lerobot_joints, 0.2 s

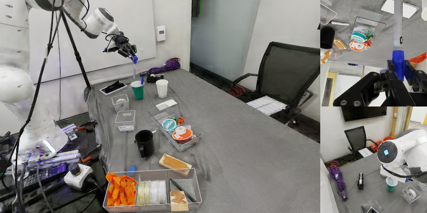R joints 12 22 33 -104 -56 91 130, 539 232 312, 28 -70 -66, 92 38 -1, 18. Camera 260 -731 621, 33 75 -57, 89 -44 -7
{"j1.pos": 12.4, "j2.pos": 22.2, "j3.pos": 33.5, "j4.pos": -103.6, "j5.pos": -55.6, "j6.pos": 91.4, "j7.pos": 129.6, "grip.pos": 21}

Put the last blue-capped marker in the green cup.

{"j1.pos": 13.2, "j2.pos": 25.9, "j3.pos": 32.2, "j4.pos": -104.4, "j5.pos": -57.4, "j6.pos": 94.1, "j7.pos": 133.0, "grip.pos": 0}
